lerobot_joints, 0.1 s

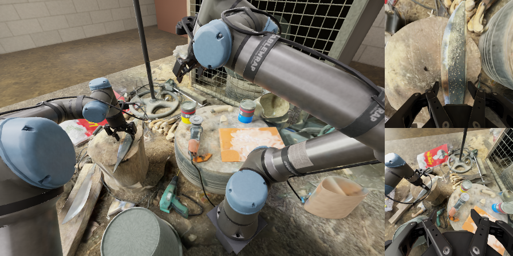R joints -73 -54 -112 -78 84 15, 373 -387 625, 47 2 -88, 1 -100 -1, 88. L joints -117 -130 -73 -68 86 10, 588 -137 285, -3 -9 -100, -59 -80 9, 76. Camera -135 -40 919, 61 -43 -66, -59 -81 -1
{"right_j1.pos": -72.9, "right_j2.pos": -54.1, "right_j3.pos": -111.8, "right_j4.pos": -77.7, "right_j5.pos": 84.1, "right_j6.pos": 14.8, "right_grip.pos": 100, "left_j1.pos": -116.5, "left_j2.pos": -129.8, "left_j3.pos": -72.7, "left_j4.pos": -67.8, "left_j5.pos": 85.8, "left_j6.pos": 9.6, "left_grip.pos": 87}

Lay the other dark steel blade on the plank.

{"right_j1.pos": -72.9, "right_j2.pos": -54.1, "right_j3.pos": -111.8, "right_j4.pos": -77.7, "right_j5.pos": 84.1, "right_j6.pos": 14.8, "right_grip.pos": 100, "left_j1.pos": -116.5, "left_j2.pos": -130.0, "left_j3.pos": -72.9, "left_j4.pos": -67.4, "left_j5.pos": 85.8, "left_j6.pos": 9.6, "left_grip.pos": 87}
